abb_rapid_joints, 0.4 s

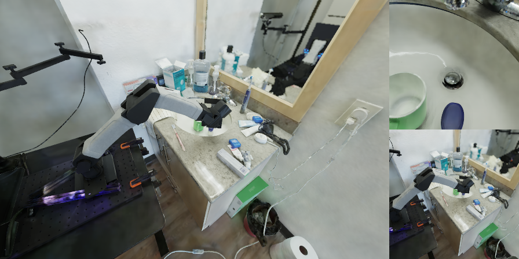R joints -10 145 111 -16 -46 -42, 594 3 -15, 56 63 -53, 76 -65 2, 55. Camera 196 -449 518, 38 61 -70, 85 -52 1
MoveAbsJ [-9.5,144.6,111.3,-16.4,-45.8,-41.7], vmax, fine, tool0;
g_MoveTo 55.1;

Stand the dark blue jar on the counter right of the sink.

MoveAbsJ [-7.2,153.0,115.2,-8.7,-45.0,-39.1], vmax, fine, tool0;
g_MoveTo 55.4;
